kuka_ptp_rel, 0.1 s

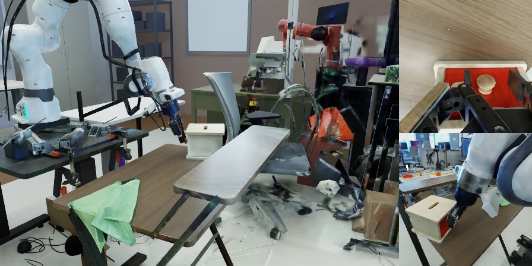R joints 19 40 2 -126 -15 187 6, 553 259 64, 29 17 -94, -51 86 0, 49. Camera 1297 -723 418, -54 80 -26, 83 56 0

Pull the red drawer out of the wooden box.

GRIP(49.6)
